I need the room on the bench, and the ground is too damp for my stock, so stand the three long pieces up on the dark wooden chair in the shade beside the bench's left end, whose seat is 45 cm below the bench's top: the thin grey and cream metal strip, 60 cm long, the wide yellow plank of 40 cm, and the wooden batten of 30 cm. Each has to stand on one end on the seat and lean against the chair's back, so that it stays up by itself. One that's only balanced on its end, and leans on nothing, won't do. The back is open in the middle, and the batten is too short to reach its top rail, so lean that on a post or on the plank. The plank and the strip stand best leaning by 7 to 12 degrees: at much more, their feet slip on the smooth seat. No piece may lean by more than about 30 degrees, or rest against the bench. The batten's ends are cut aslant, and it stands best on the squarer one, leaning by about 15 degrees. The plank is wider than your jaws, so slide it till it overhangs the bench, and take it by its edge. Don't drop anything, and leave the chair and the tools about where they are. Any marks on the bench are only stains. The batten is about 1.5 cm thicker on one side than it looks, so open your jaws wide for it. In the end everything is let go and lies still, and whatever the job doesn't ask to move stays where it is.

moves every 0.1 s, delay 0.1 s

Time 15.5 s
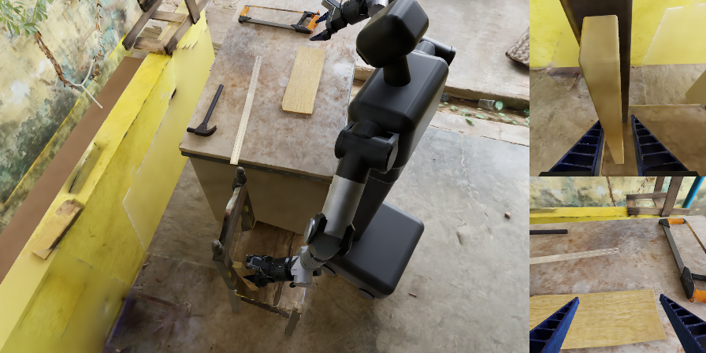C561 R539751564422557524528498596104e635754535 L466862343418556510519510598035e538756344

L498505501
L499502500
hold
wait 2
L500503499501501498490
L499505498502502497490
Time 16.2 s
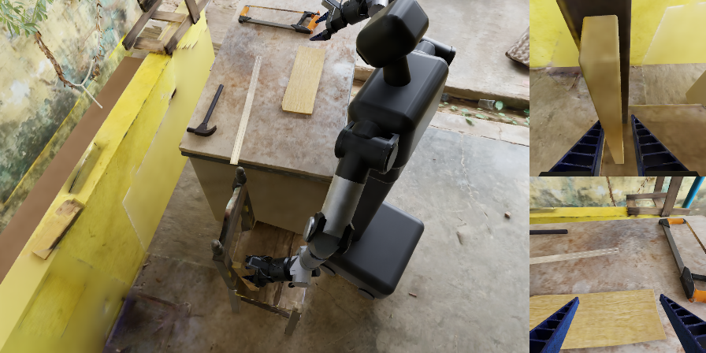C561 R539751564422557524528498596104e635754535 L465864344419557512520508598035e537758346

L498504497501502498490
L499504499
L500505500
L500505500
L500505500
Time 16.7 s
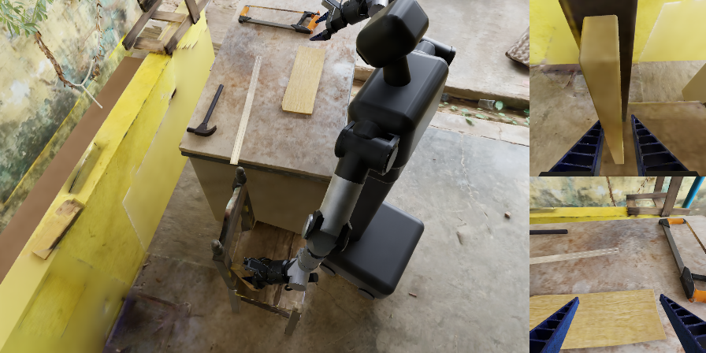C561 R539751564422557524528498596104e635754535 L464865343420558514521507597035e537759348

L500500500
L500500500500500500490
hold
L500499500
L501498501
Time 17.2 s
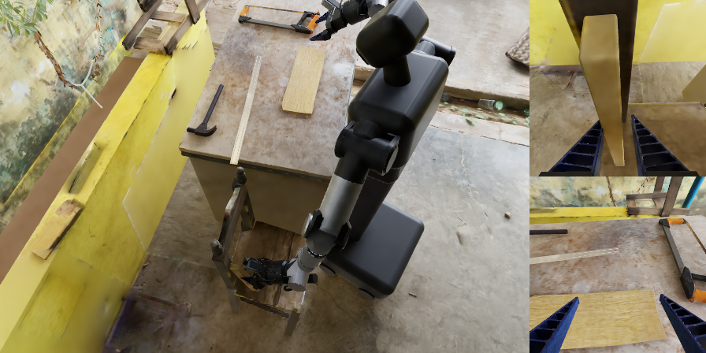C561 R539751564422557524528498596104e635754535 L464865343419557514522507597035e537760349

hold
hold
hold
L499500498
L499500498500500500514
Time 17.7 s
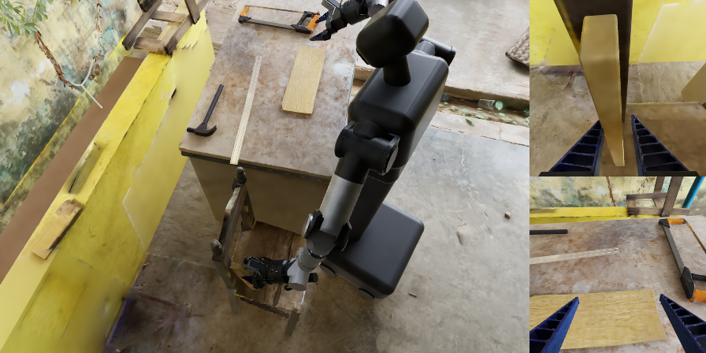C561 R539751564422557524528498596104e635754535 L464865343419557514521507597035e537760348

L498500501500500500508
L498500502500500500513
L499500501500500500506
hold
hold
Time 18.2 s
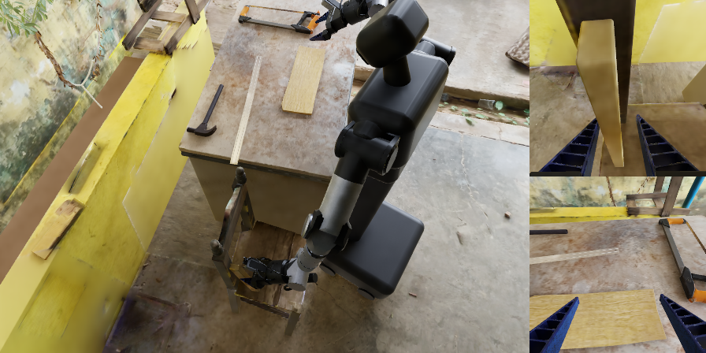C561 R539751564422557524528498596104e635754535 L464865343419557514522507597048e536760348

hold
hold
L500500500500500500507
L500500500500500500507
hold
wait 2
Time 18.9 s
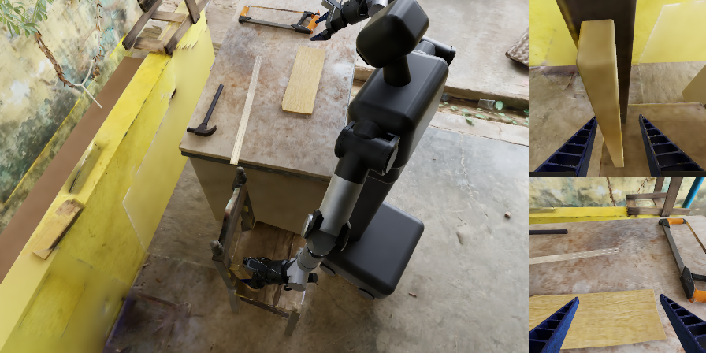C561 R539751564422557524528498596104e635754535 L464865343419557514522507597055e537757346

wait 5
L510493498500500500507
L520486497500500500507
L534475495503499501500
L541466496505498502500
L538460499506496504500
L531455506508494506500
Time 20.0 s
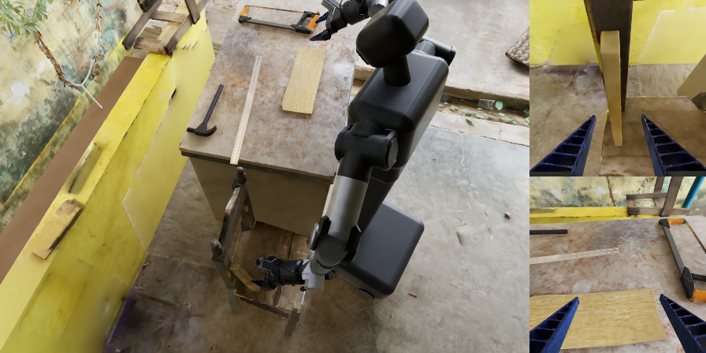C561 R539751564422557524528498596104e635754535 L479851341417554514519504598061e541745335

L513452517510493507500
L499452525510493507500
L490451531510493508500
L491452530510493507500
L490452530510493507500
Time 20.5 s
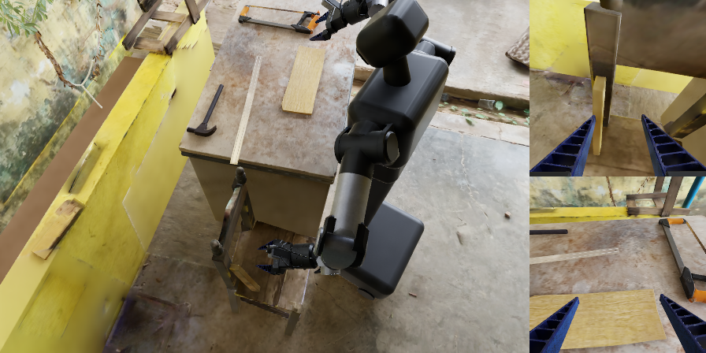C561 R539751564422557524528498596104e635754535 L480827353410542511507488599061e541732329

L490452530509493507500
L490452530508493506500
L490451529508493506500
L489451529509494506500e498489498
L488452528508493505500e499492499
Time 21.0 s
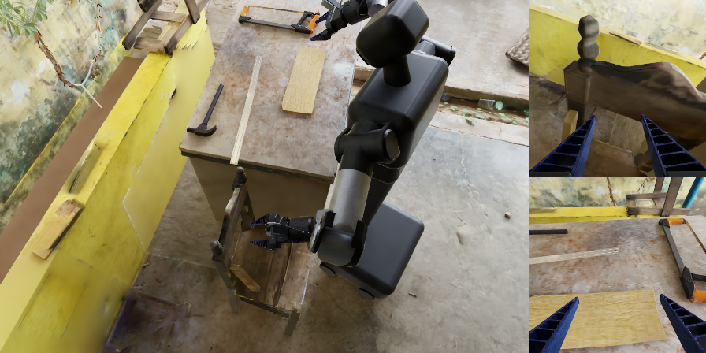C561 R539751564422557524528498596104e635754535 L474803369405531506498474596061e537725328

L483453526508493505500
L480454528509494506500
L474459531509494505500
L470464534509494503500
L472474532509495501500
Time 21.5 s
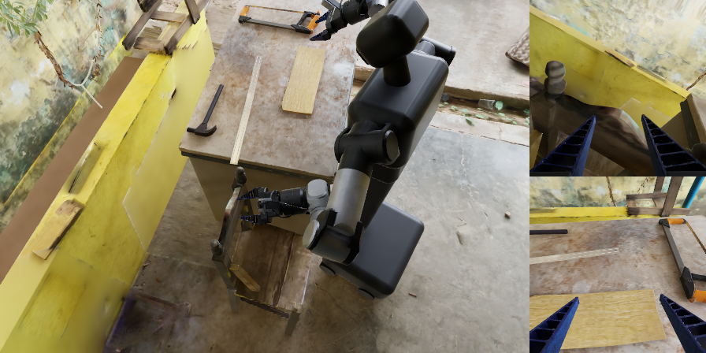C561 R539751564422557524528498596104e635754535 L463783384403525499489460591061e533727330

L476484529509495499500
L478489527508495498500
L486491517506497499500
L488493517506498497500
L486497524508497494500e491522516
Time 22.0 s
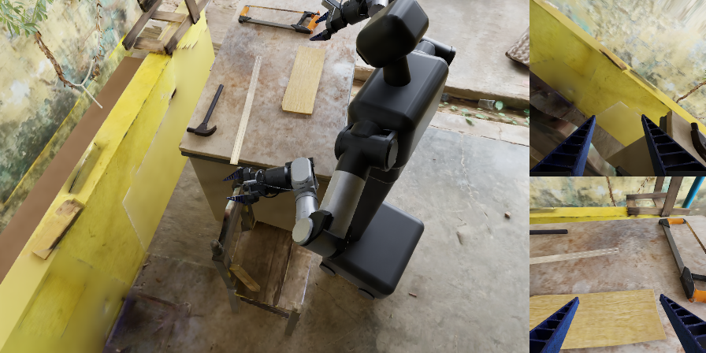C561 R539751564422557524528498596104e635754535 L454779396405531497481450584061e527736337

L481491531510496495500e488528522
L484491530510496493500
L486489531510497492500
L488489526509497493500
L489490527509497492500
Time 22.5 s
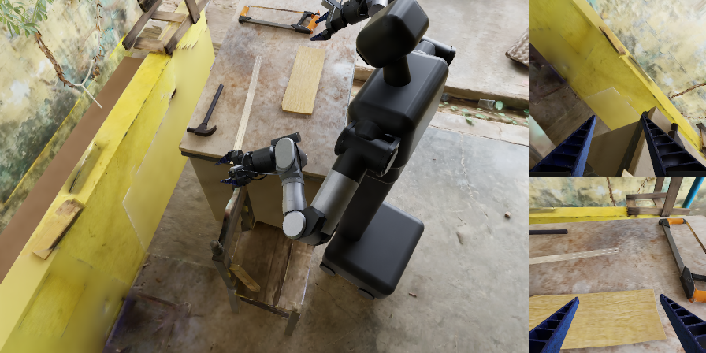C561 R539751564422557524528498596104e635754535 L446775413410544499470439573061e519746348

L490491530509497490500e483515532
L491491523508497493500e487512527
L494496524509497492500
L497501529510497488500
L497498521507498492500
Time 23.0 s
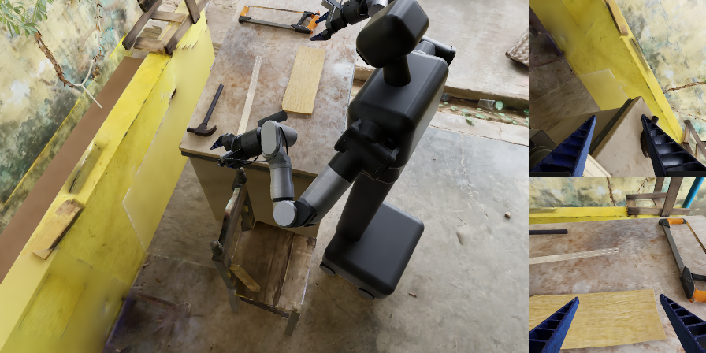C561 R539751564422557524528498596104e635754535 L443774429420559506455434561061e512751362

L499502520506498491500
L503509527508498487500
L501505519506498491500
L503507517506498491500e492496513
L507511525508497487500e490495518
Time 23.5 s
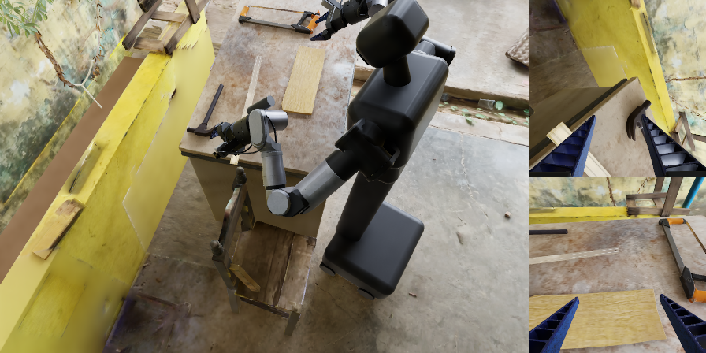C561 R539751564422557524528498596104e635754535 L444776440431571512443436551061e507752374

L504507519505499491500
L505507521505499490500
L508510528508498486500
L505505519506498491500
L506505518505498491500e492491509
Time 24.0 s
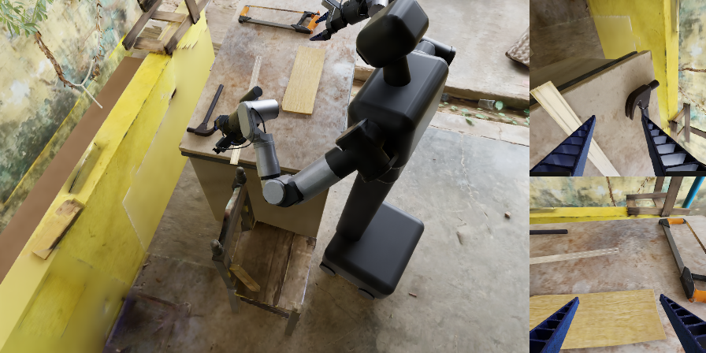C561 R539751564422557524528498596104e635754535 L447780453445581520430442541061e504751383

L510508527507497486500e491489515
L505504519504498491500
L507504520505499491500
L513506528507498486500
L508504520505498490500e494492510
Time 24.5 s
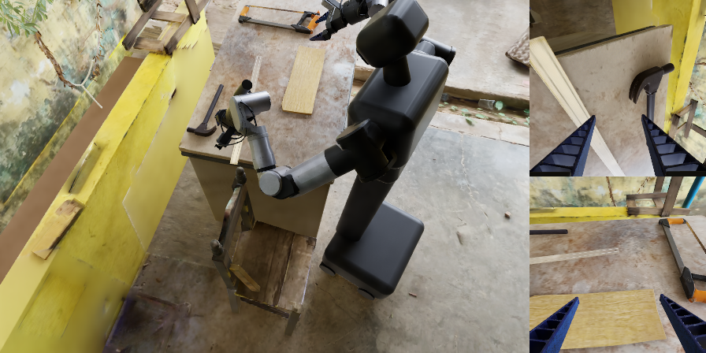C561 R539751564422557524528498596104e635754535 L452783465463589528417455533061e501749389

L508504519504498490500e494490509
L512506525506497486500
L510504520505498490500
L509504519504498491500
L514506527506498486500e498494517
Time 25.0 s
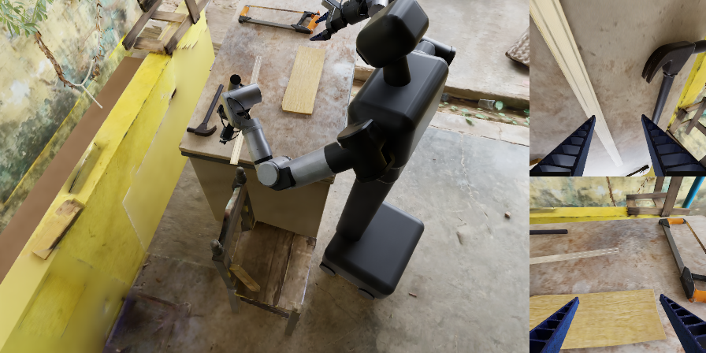C561 R539751564422557524528498596104e635754535 L457785476479591535409469526061e500747397

L510504520504499490500e497493510
L509505517503498490500
L516506526506497486500
L511504520504497490500
L509507515503498492500
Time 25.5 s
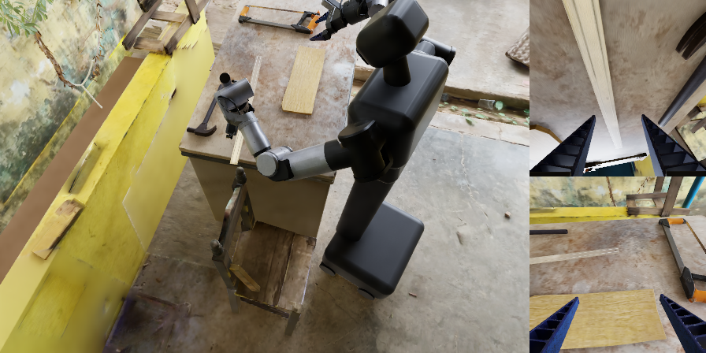C561 R539751564422557524528498596104e635754535 L464788488497591542403487520061e501745405

L511510517504498491500
L511511516504499491500
L507507513503499493500
L504509507501499496500
L503510503
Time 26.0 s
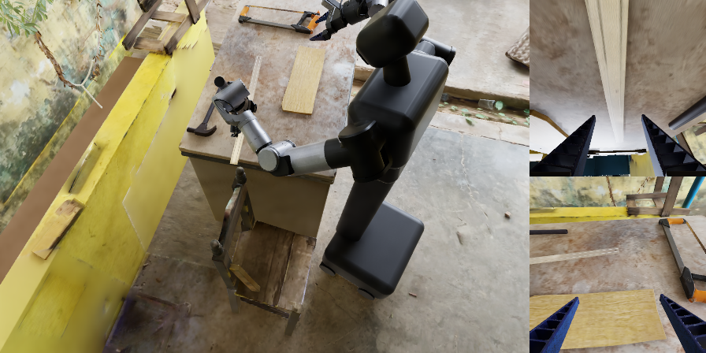C561 R539751564422557524528498596104e635754535 L468792495507588547402498517061e502746409

L502510501500500499500
L501510500
L501509500
L502508500500500499500
L502509500
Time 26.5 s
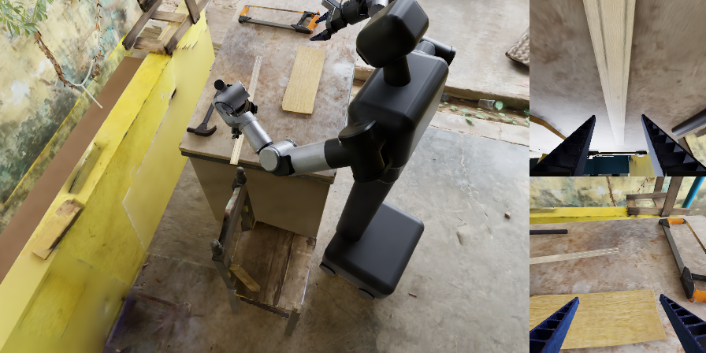C561 R539751564422557524528498596104e635754535 L469796495508588548401499517061e503747410

L501508500
L501505500
L501503499
L501502499
L501502499
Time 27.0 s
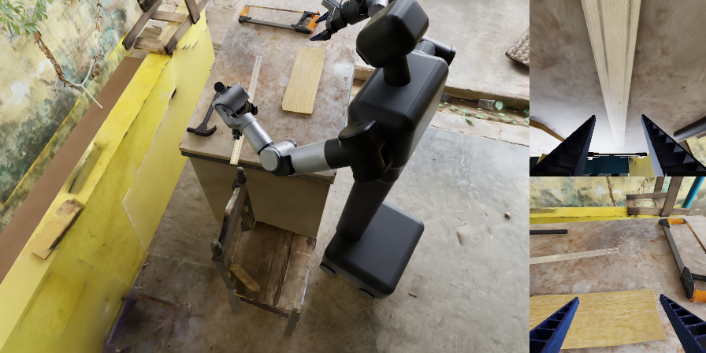C561 R539751564422557524528498596104e635754535 L469798495508587548401500517061e503748410

hold
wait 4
L500503500
L500505500
L500505500
L499504500
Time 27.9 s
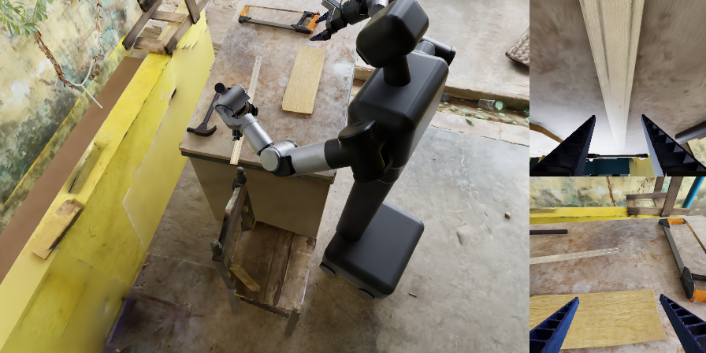C561 R539751564422557524528498596104e635754535 L469799495508588548401500517061e504748410

L499505500
L500505500
L500505500
L500506500
L500500500
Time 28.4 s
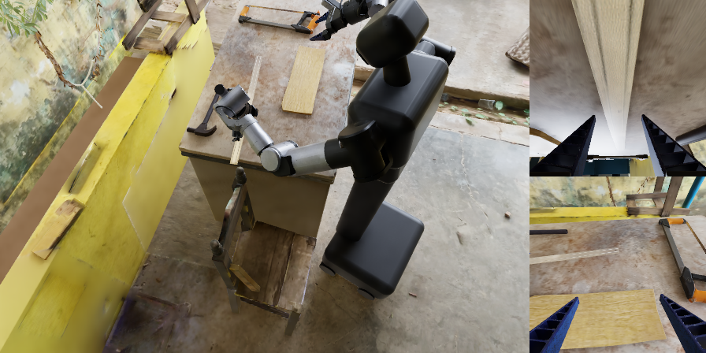C561 R539751564422557524528498596104e635754535 L469800496508587548402499517062e504748410

L500500500500500500500
hold
hold
L501501499499500500460
L501502499499500499460
L501502499499500499460
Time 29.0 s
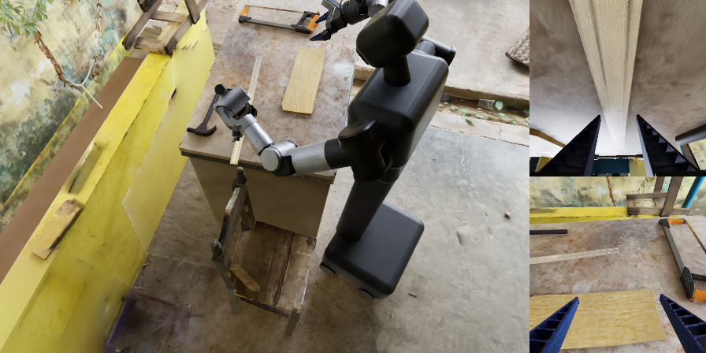C561 R539751564422557524528498596104e635754535 L469800496508587548401500517029e504748411

L500501498499500500471
L500501498499500500473
L501501498499500500473
L500500500500500500473
hold
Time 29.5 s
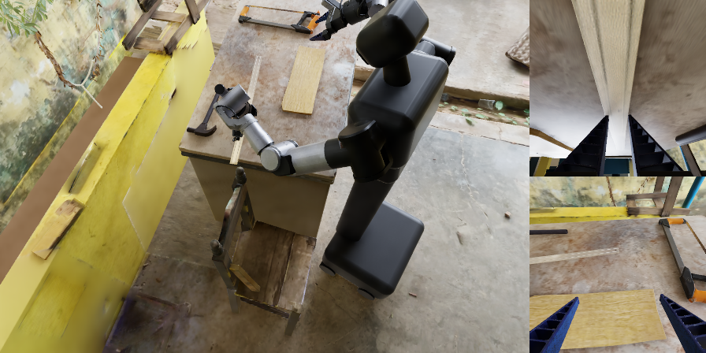C561 R539751564422557524528498596104e635754535 L469800496508587548401499517027e503747411

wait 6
L500487500
L500474500
L496455498501504503490
L494446495501509506490
L492452484501513508490
L493464475500516509490
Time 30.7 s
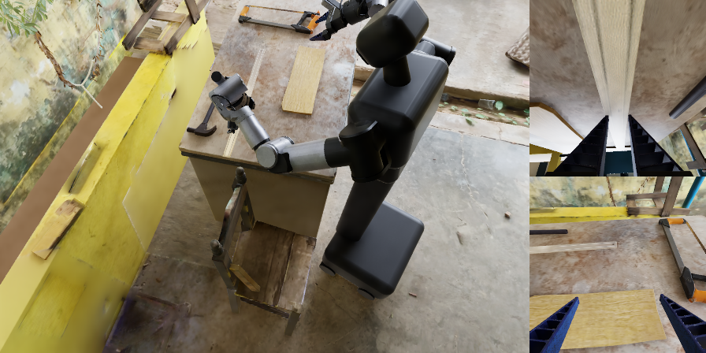C561 R539751564422557524528498596104e635754535 L467782492508588547404493529027e500742408

L495479468500514507490
L499485468501511505490
L501491464500510504490e492493466
L501493477500507502490e493489474
L499495478499506503490
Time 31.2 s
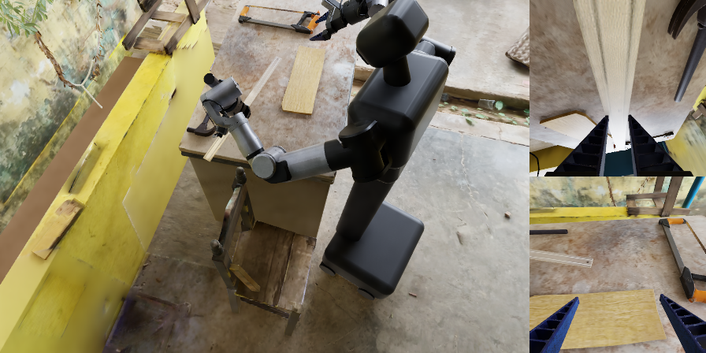C561 R539751564422557524528498596104e635754535 L466775476509589544413486547027e496737396

L502493473500508503490
L501491465500509504490
L502494477500506502490e497488474
L502494477500506502490e497484473
L502493471499509504490
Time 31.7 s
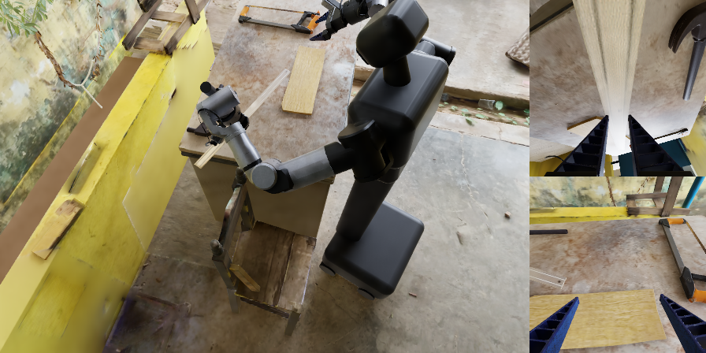C561 R539751564422557524528498596104e635754535 L467772462511590542421482559027e495733384

L503491467499509504490
L503493478500506502490
L503493477500506502490e502483475
L505491470499509503490e503477469
L502491466498508505490
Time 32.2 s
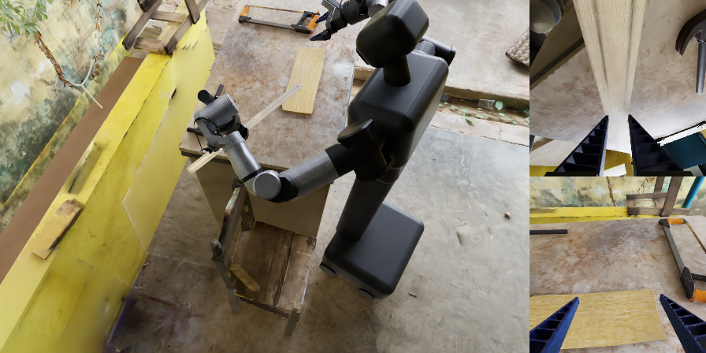C561 R539751564422557524528498596104e635754535 L468768447512591539432479570027e496727371

L504495480499505503490
L504493478499506502490
L506491470498509503490e507478476
L505490465498509504490e510472472
L503495479499506503490
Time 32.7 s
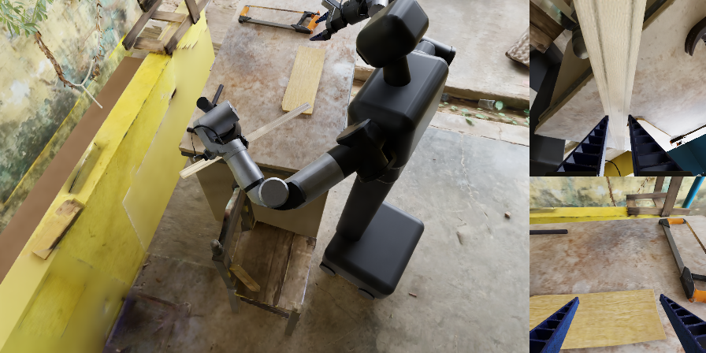C561 R539751564422557524528498596104e635754535 L470764432512593535444477580027e499718360

L504494480498506502490
L505490473498509503490
L506488466496510504490e513471480
L505493477497506502490e510474485
L503493479497506502490
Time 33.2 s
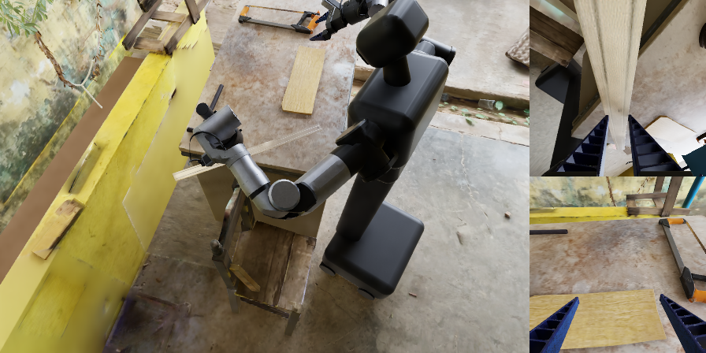C561 R539751564422557524528498596104e635754535 L472760419512595529456479587027e504708351

L506491472496509502490
L506487467495510503490
L505492479496507502490e511476492
L506493479495508502490e511475495
L507491472493511503490
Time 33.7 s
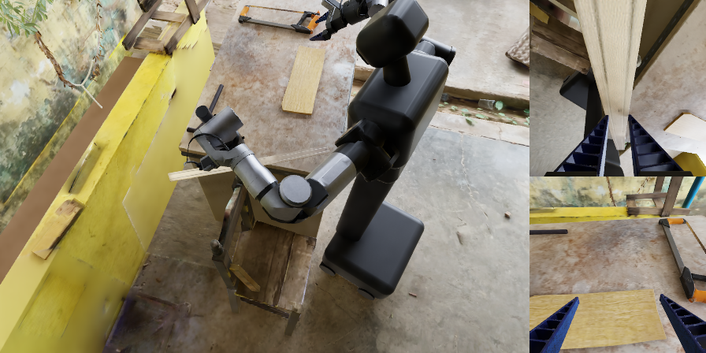C561 R539751564422557524528498596104e635754535 L475756405512598519472485595027e509697347

L506491475494509502490
L506502481492509503490
L507512482489512506490
L506524491489510508490
L504533499491505510490
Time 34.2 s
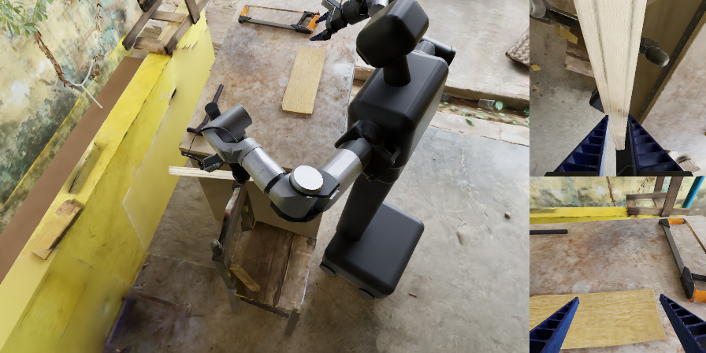C561 R539751564422557524528498596104e635754535 L477759394503600500490500599027e513688346

L505535505494505509490e498505499
L506533504495505509490
L507534507497504510490
L508535505496503511490
L508523505498503506490
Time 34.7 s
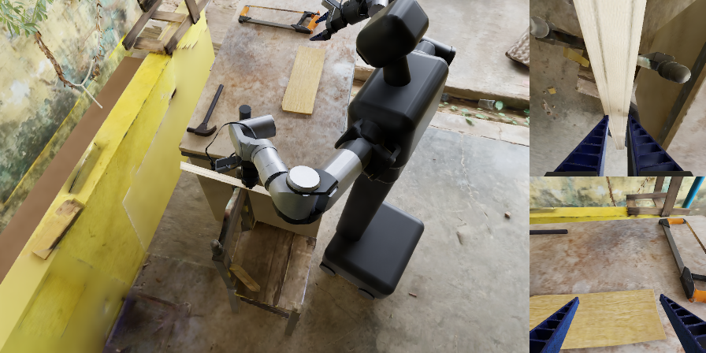C561 R539751564422557524528498596104e635754535 L478777396483598490494509599027e513691345

L511523504499503506490
L507529503499502511490
L515534503498504510490
L511534504499504512490
L508536502500503514490
